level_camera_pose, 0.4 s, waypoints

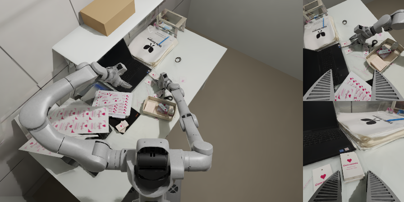R 55 1353 934, -38 59 71, 88 0 47, 66. L -163 992 670, 34 84 42, 54 20 -82, 97. Camera 1374, 0 89 46, 100 0 0
R514838483462559571588500547066 L459748418534584542554520418097

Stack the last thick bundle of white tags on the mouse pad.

R514838484462559571588500547026 L459748418534584542554520418098
